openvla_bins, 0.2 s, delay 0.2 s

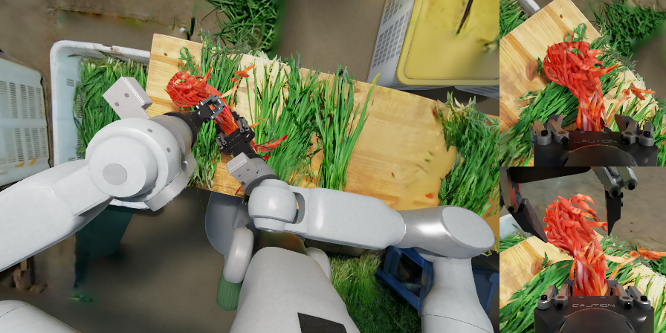R -70 -137 589, -38 -74 55, 82 -54 -17, 44. L -101 -129 515, 10 -41 90, 80 -50 -32, 77. Camera 723, -1 18 -98

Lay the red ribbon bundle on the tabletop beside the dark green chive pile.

128 128 128 128 128 128 0 129 123 137 128 128 127 196
